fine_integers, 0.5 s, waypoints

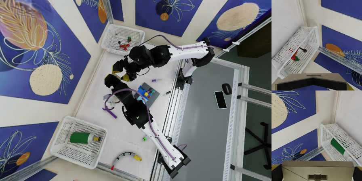R 456 -53 329, 74 46 -48, -56 3 -83, 67. L 452 -12 338, 69 -53 -49, 55 -5 83, 93. Camera 293 115 847, 8 -22 -97, -95 -31 -1
45568,-5322,32864,-16474,13066,-4171,6699,45242,-1191,33839,17304,12017,3800,9265

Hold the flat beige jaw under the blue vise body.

45563,-5325,32878,-16469,13067,-4170,2642,45652,-1598,33340,17362,11920,3807,9280
